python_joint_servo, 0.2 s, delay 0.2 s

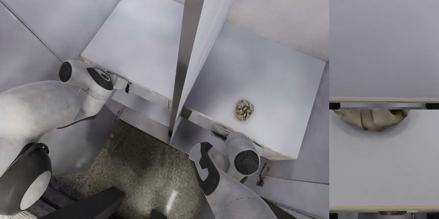R joints -8 58 4 -101 4 186 35, 701 -259 -39, 46 1 -89, 0 -100 -1, 77. L joints 0 60 9 -88 -77 164 118, 702 336 -43, 46 -12 -88, 0 -99 14, 77. Camera 460 -56 758, 25 13 -96, 46 -89 0
right.servo_j([-0.134, 1.013, 0.074, -1.754, 0.069, 3.249, 0.610])
right.gripper.move(0.077)
left.servo_j([-0.005, 1.050, 0.150, -1.544, -1.347, 2.867, 2.061])
left.gripper.move(0.077)

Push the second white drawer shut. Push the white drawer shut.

right.servo_j([-0.141, 0.919, 0.077, -1.893, 0.069, 3.292, 0.610])
right.gripper.move(0.078)
left.servo_j([0.011, 0.952, 0.127, -1.663, -1.404, 2.885, 2.151])
